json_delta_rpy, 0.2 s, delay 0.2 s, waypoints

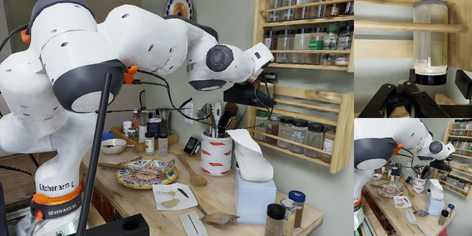R 665 -186 432, 94 24 -25, -24 97 2, 59. Camera -130 -726 542, 58 77 -26, 80 -60 0

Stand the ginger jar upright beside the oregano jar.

{"arm": {"position": {"x": 8.5, "y": -5.7, "z": 0.4}, "rotation": {"roll": -1.8, "pitch": -0.1, "yaw": -0.6}, "grip": 0.67}}
